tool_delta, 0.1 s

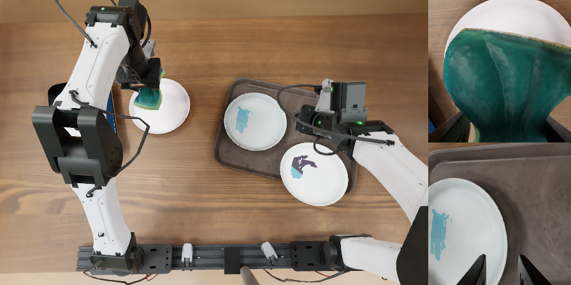R 221 698 292, -28 82 49, 92 37 -10, 25. L -187 665 367, 0 100 -1, 100 0 1, 50. Camera 790, -1 95 30, 100 1 0

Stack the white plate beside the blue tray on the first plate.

R477503539500497503501 L500500500500500500494
